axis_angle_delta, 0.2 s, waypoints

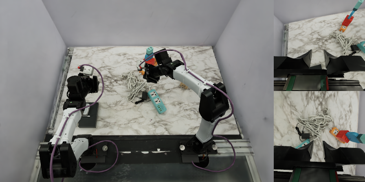R 385 -34 148, 28 62 -73, 96 -16 24, 36. L 339 276 183, 91 -22 -34, -24 -97 0, 45. Camera -168 41 960, 49 -1 -87, -1 -100 0

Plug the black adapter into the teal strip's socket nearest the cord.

right position: -3.5 1.0 -2.5; rotation: -0.88 0.19 0.44 17.0; gripper: 3.5
left position: 0.0 0.0 0.0; rotation: 0.00 0.03 -1.00 0.1; gripper: 4.5
